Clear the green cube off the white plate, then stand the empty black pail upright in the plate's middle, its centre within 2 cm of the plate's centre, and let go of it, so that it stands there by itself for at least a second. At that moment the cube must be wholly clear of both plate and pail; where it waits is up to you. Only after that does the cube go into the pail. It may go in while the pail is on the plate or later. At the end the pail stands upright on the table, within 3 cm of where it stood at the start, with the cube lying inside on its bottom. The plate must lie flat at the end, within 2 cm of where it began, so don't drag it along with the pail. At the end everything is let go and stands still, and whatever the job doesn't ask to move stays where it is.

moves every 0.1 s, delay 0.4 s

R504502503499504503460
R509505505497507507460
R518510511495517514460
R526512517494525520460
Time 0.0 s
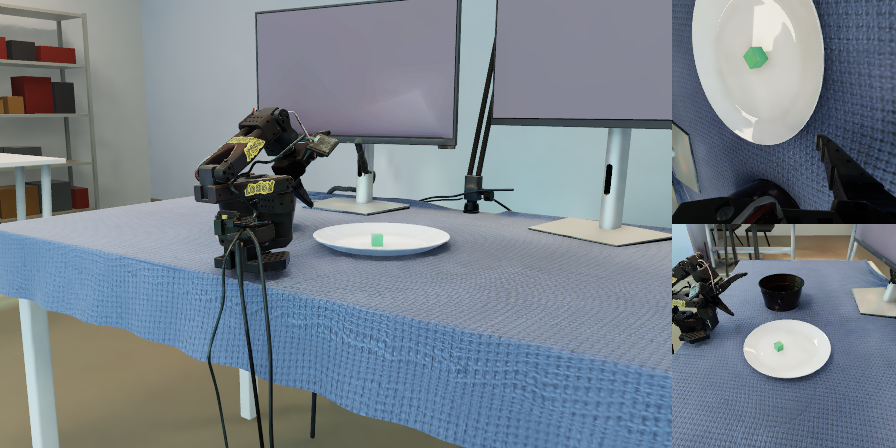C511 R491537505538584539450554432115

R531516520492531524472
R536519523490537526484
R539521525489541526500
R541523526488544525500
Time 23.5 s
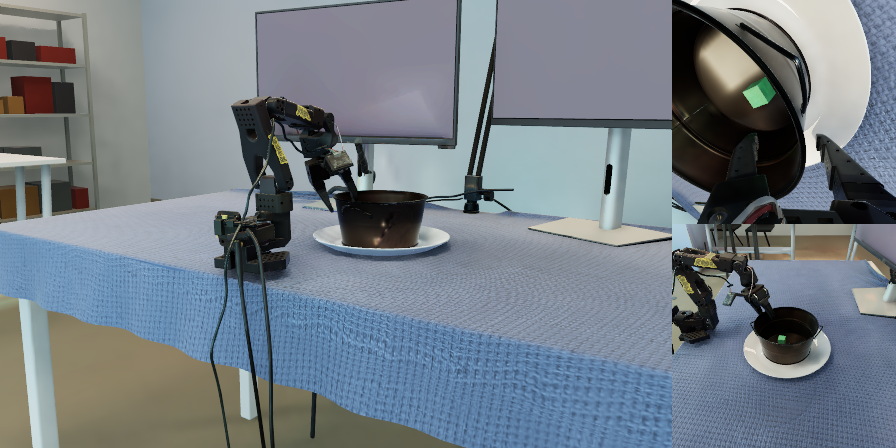C511 R501544523521595524407527474038

R501502499
hold
hold
hold
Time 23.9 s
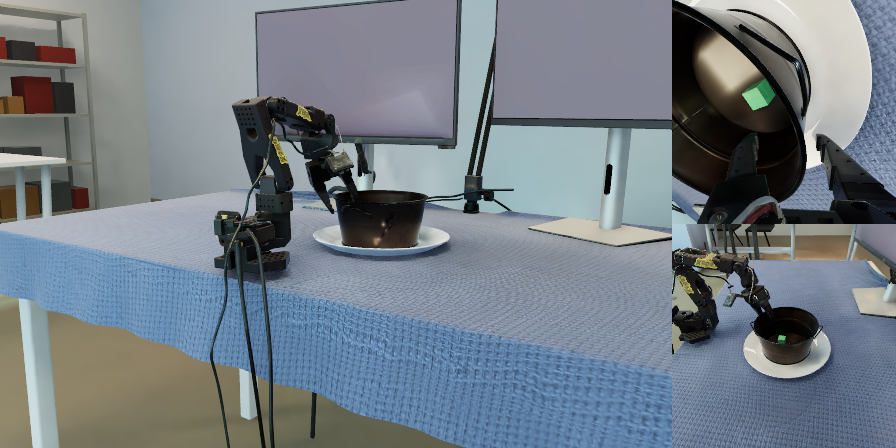C511 R501544523520595524407527473038

hold
R500500500500500500462
R501500500500500500462
R500500500500500500473
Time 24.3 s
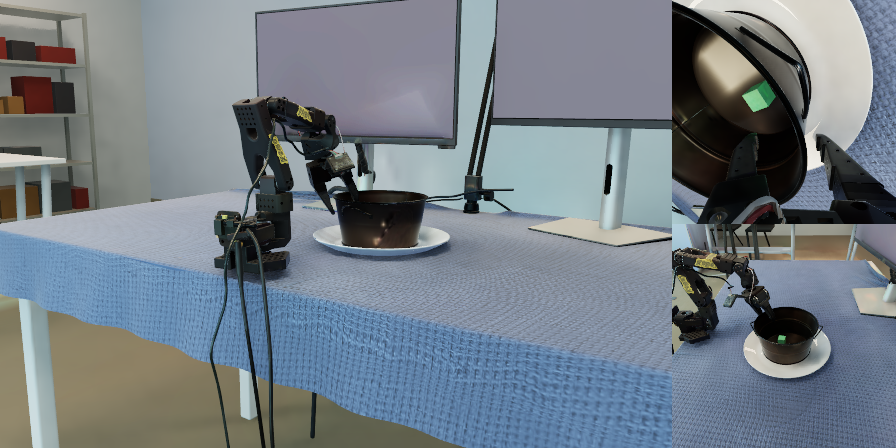C511 R501545523520595524407526473038

R500500500500500500493
hold
hold
R500493500
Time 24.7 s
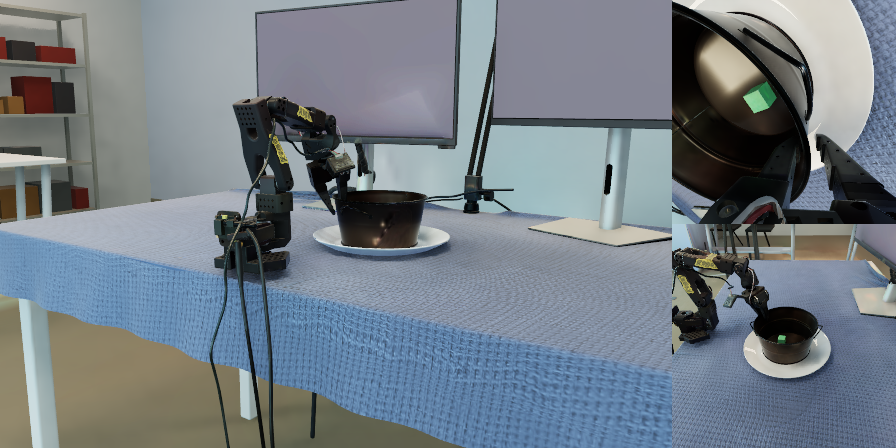C511 R502545523521595524407527474006

R500487500
R494478503501496500497
R489470508502493498497
R473474520505483498497
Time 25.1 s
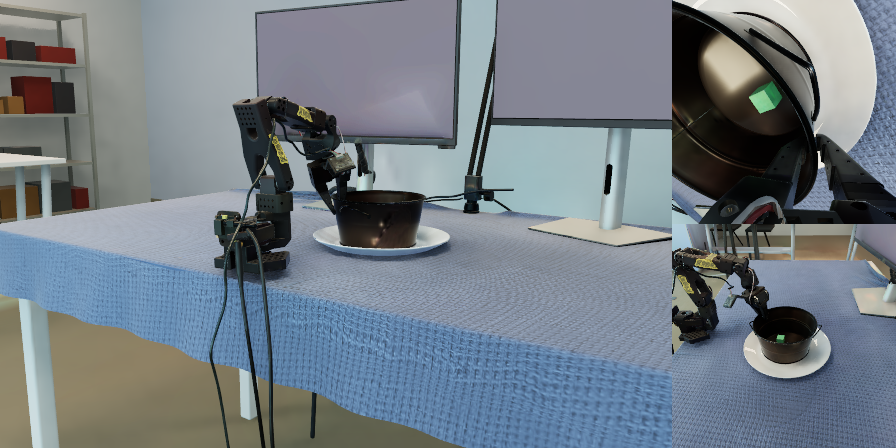C511 R502545522520595523407526474004

R459480529508475497497
R448487531506470499497
R447491530506470500497
R445492532506469500497
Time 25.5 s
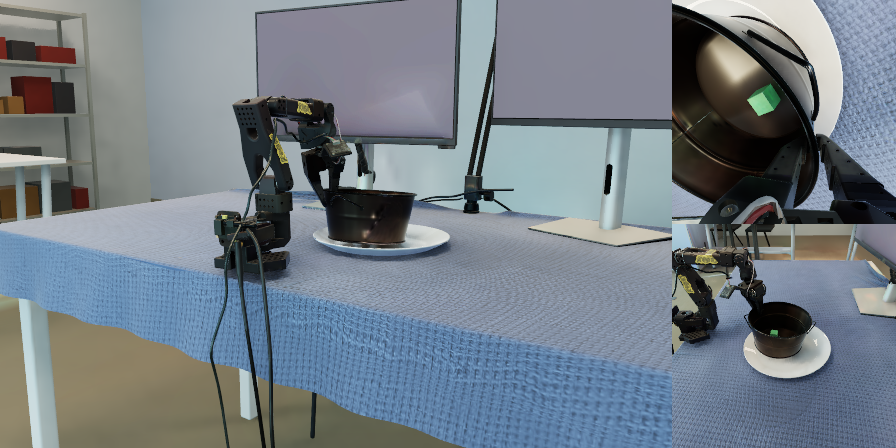C511 R496540522513598516408518465004

R444493532505470500497
R449497530505474500497
R453503526505476500497
R470511518504485500497
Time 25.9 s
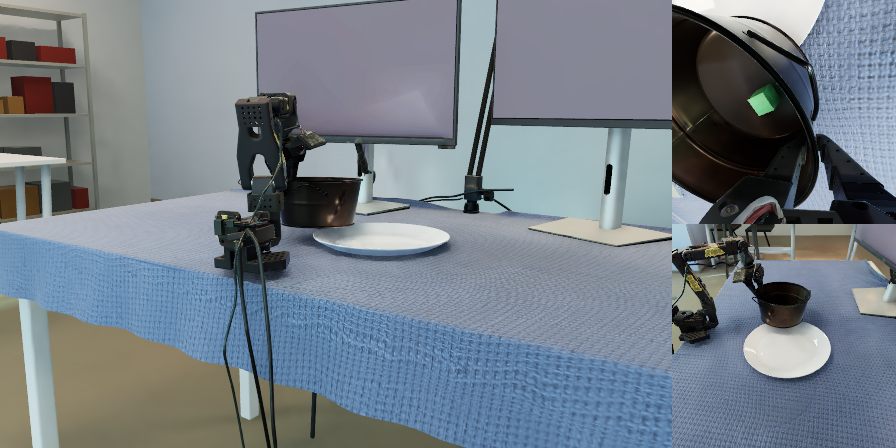C511 R473538534504597522436519425004

R483514512505491501497
R493512507504497501497
R497508504503499501497
R498505503
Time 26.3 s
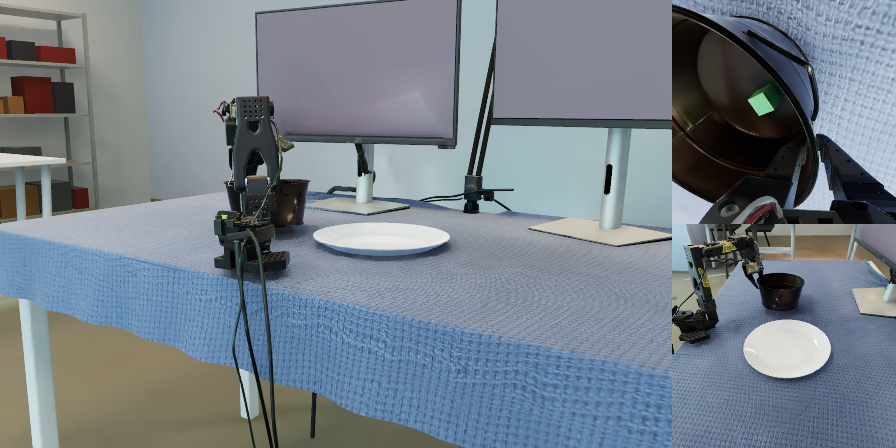C511 R455542542496597523463520409004

R498504501
R498501501
R498499502
R498498502
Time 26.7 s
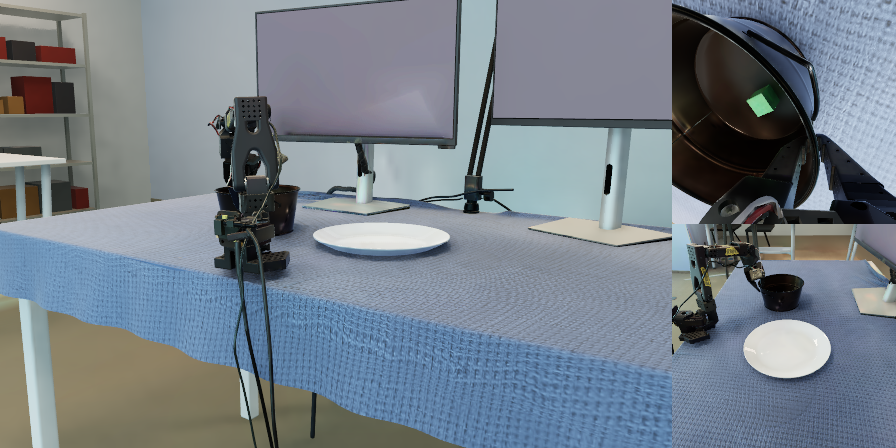C511 R454546544495596527464523410004

R498498502
R498498502
R498498502
R498499502
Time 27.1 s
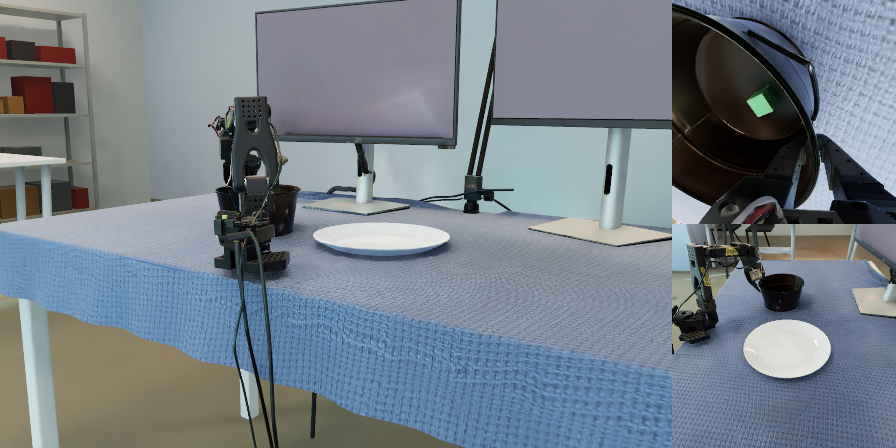C511 R454546545495596528464524410004

R499499502
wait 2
R500500500500500500536
R499500499500500500536
R500496495499500500528
R500491491499500500510
R501479488
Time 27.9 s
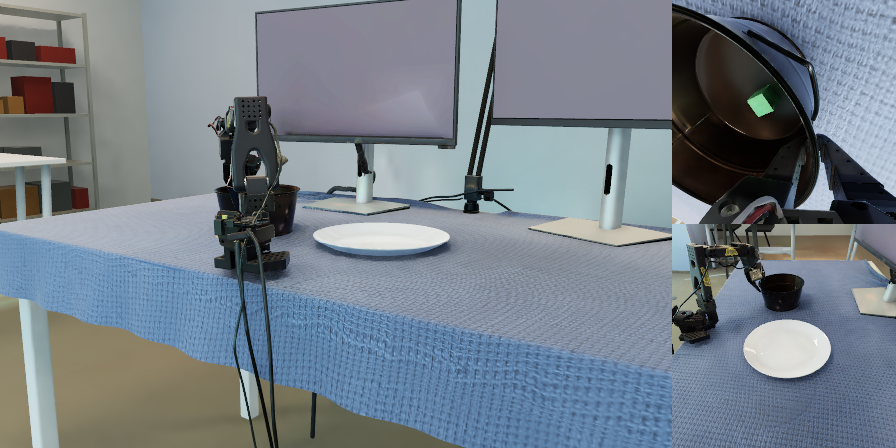C511 R453546545494595529465526410010

R502470486
R502471490
R501475493
R501484495
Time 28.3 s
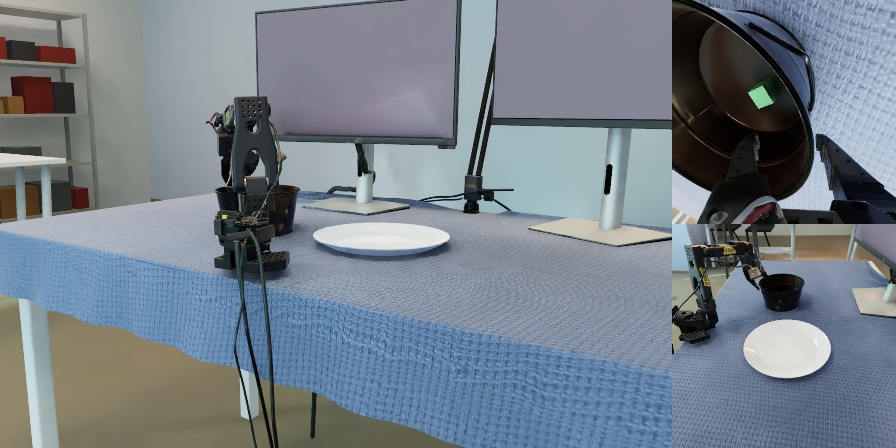C511 R453543543494596529466525409038

R501490497
R501496498
R500498499
hold
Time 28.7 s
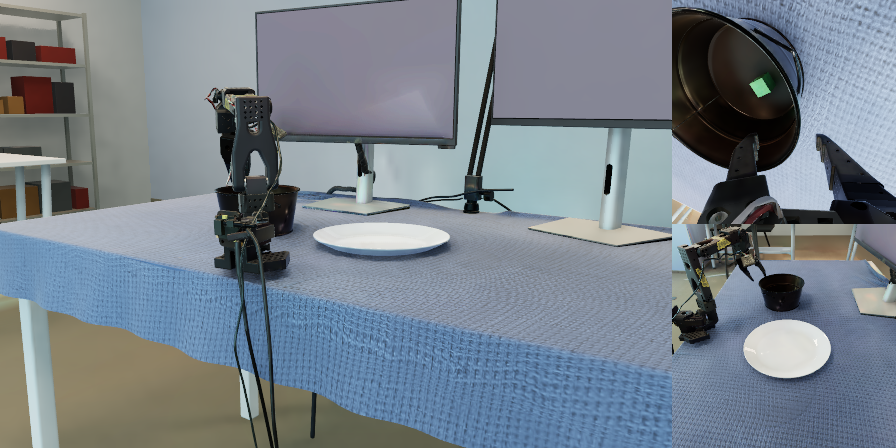C511 R454533539494596528467524409038

hold
R501499498
R501500498
hold
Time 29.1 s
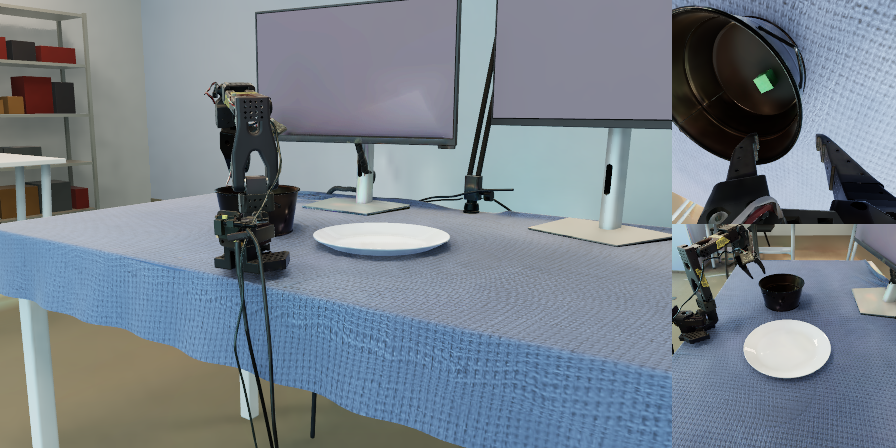C511 R454531539494596529467525409038

hold
hold
hold
hold
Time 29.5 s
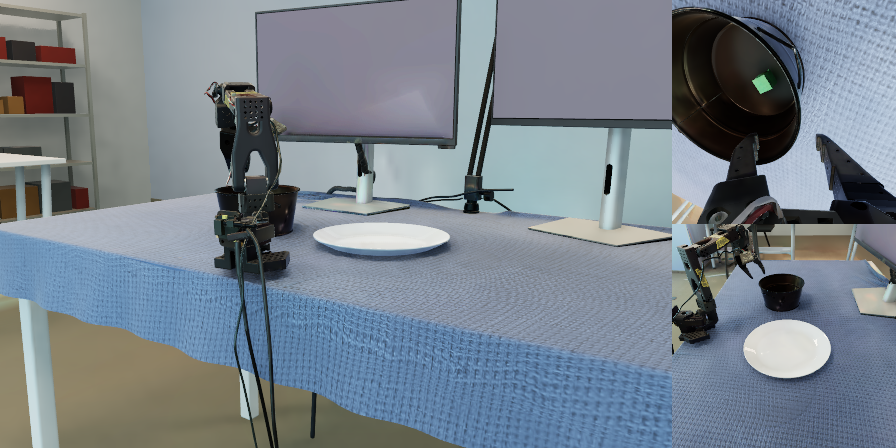C511 R454531539494596528467525409038

hold
hold
hold
hold
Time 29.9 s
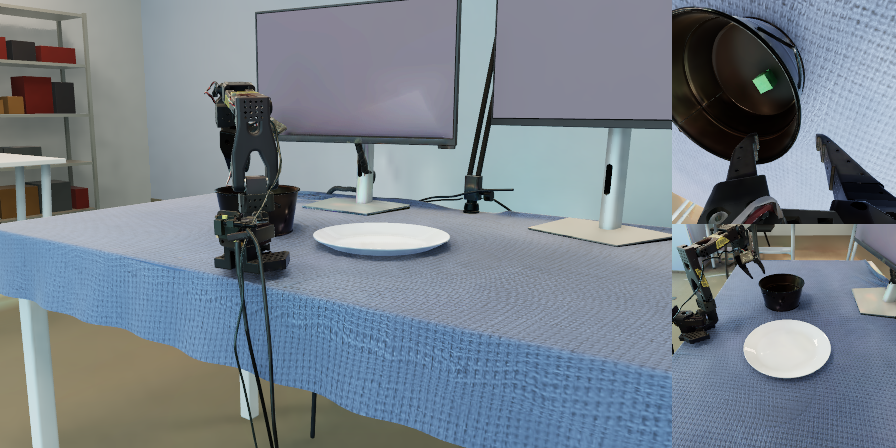C511 R454531539494596528467525409038

hold
hold
hold
hold
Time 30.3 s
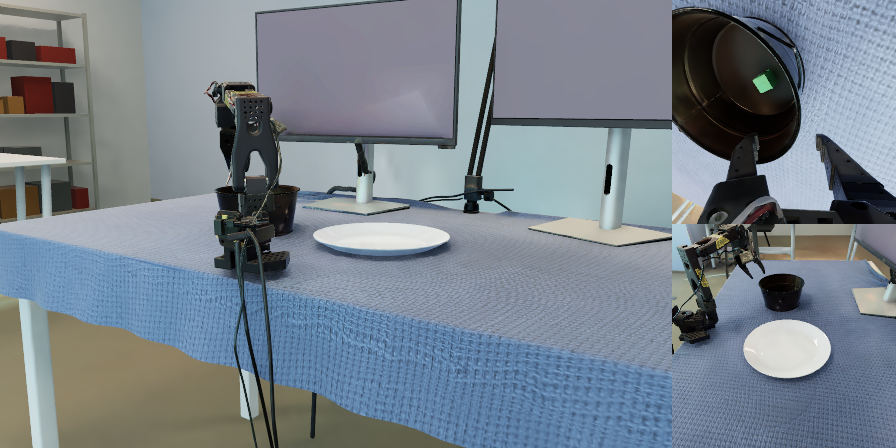C511 R454531539494596528467525409038

hold
hold
hold
hold
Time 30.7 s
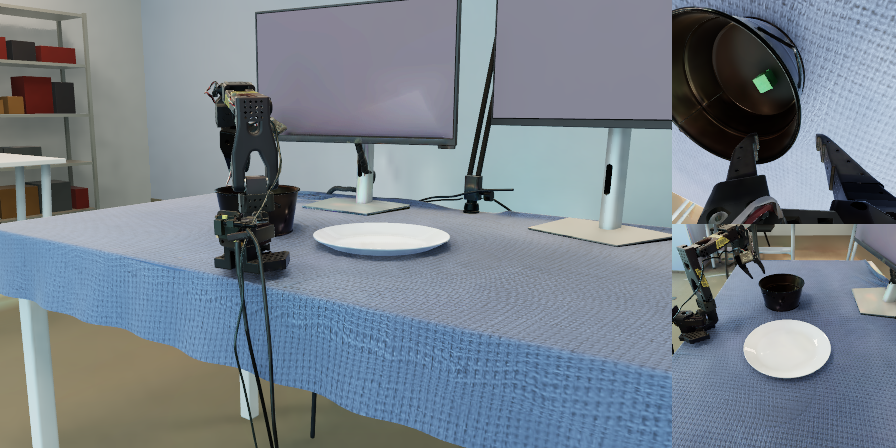C511 R454531539494596528467525409038

done
